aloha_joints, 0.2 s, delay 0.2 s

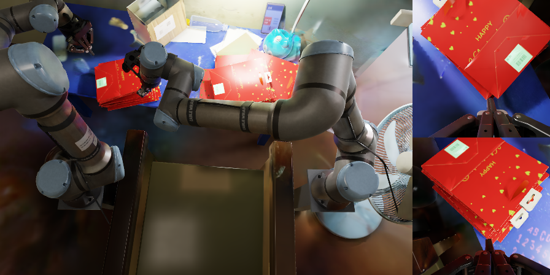R joints -17 -126 -79 -49 85 16, 368 223 272, 16 24 -96, 83 -55 0, 0. L joints -71 -106 -102 -74 81 143, 531 472 269, -15 -22 -96, -83 56 0, 0. Camera -155 -7 1258, 31 1 -95, 1 -100 0
[-1.241, -1.842, -1.788, -1.294, 1.414, 2.504, 0.00, -0.290, -2.201, -1.385, -0.852, 1.491, 0.280, 0.00]

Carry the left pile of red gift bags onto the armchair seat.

[-1.017, -1.557, -2.135, -1.169, 1.301, 2.088, 0.00, -0.504, -2.252, -1.316, -0.824, 1.763, -0.532, 0.00]
